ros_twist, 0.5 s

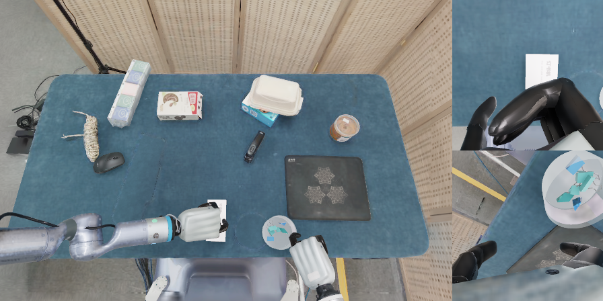R 205 -261 116, 22 -31 -93, 83 56 1, 73, tips 0 84 130, -9 143 145, -18 87 88, -34 86 78, -50 86 70. L 281 28 118, 19 0 -98, 1 -100 0, 86, tips -8 79 132, 1 151 142, 15 84 91, 30 86 78, 46 87 67. Camera 226 -29 851, 34 0 -94, 1 -100 0

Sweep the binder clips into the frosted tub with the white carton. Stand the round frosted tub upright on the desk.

right_twist: {linear: {x: -0.005, y: -0.030, z: 0.020}, angular: {x: 0.00, y: 0.00, z: 0.01}}
right_gripper: {position: 0.089}
right_thumb: {thumb_x: -0.001, thumb_y: -0.007, thumb_z: 0.006}
right_index: {index_x: 0.001, index_y: 0.009, index_z: -0.001}
right_middle: {middle_x: 0.000, middle_y: 0.000, middle_z: 0.000}
right_ring: {ring_x: 0.000, ring_y: 0.000, ring_z: 0.000}
right_little: {little_x: 0.000, little_y: 0.000, little_z: 0.000}
left_twist: {linear: {x: -0.001, y: 0.021, z: 0.024}, angular: {x: 0.00, y: 0.01, z: 0.01}}
left_gripper: {position: 0.091}
left_thumb: {thumb_x: 0.000, thumb_y: 0.000, thumb_z: 0.000}
left_index: {index_x: 0.000, index_y: 0.000, index_z: 0.000}
left_middle: {middle_x: 0.000, middle_y: 0.000, middle_z: 0.000}
left_ring: {ring_x: 0.000, ring_y: 0.000, ring_z: 0.000}
left_little: {little_x: 0.000, little_y: 0.000, little_z: 0.000}
